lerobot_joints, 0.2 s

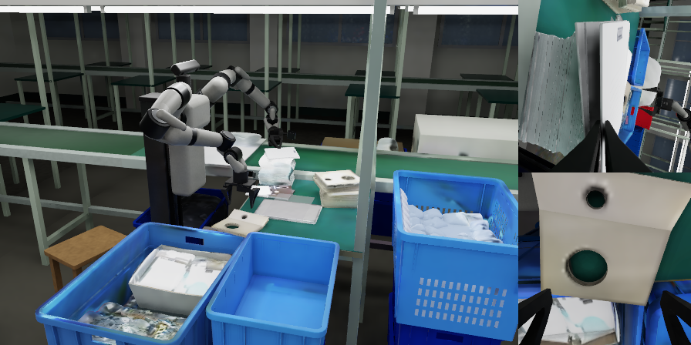R joints -54 72 -75 -140 -7 59 -57, 303 -189 106, 0 -2 -100, 100 -2 0, 89. L joints -42 97 -71 -78 100 47 -74, 265 423 149, 47 -78 -42, 21 -36 91, 4. Camera 898 -1663 812, -31 89 -34, 94 33 0
{"right_j1.pos": -54.0, "right_j2.pos": 72.3, "right_j3.pos": -75.3, "right_j4.pos": -140.4, "right_j5.pos": -7.3, "right_j6.pos": 58.9, "right_j7.pos": -57.1, "right_grip.pos": 99, "left_j1.pos": -42.4, "left_j2.pos": 96.6, "left_j3.pos": -71.4, "left_j4.pos": -77.9, "left_j5.pos": 99.6, "left_j6.pos": 47.0, "left_j7.pos": -74.1, "left_grip.pos": 4}

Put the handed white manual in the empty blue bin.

{"right_j1.pos": -53.8, "right_j2.pos": 72.1, "right_j3.pos": -75.6, "right_j4.pos": -140.7, "right_j5.pos": -7.3, "right_j6.pos": 59.5, "right_j7.pos": -56.8, "right_grip.pos": 99, "left_j1.pos": -46.9, "left_j2.pos": 99.9, "left_j3.pos": -71.1, "left_j4.pos": -81.5, "left_j5.pos": 100.4, "left_j6.pos": 51.4, "left_j7.pos": -71.9, "left_grip.pos": 0}
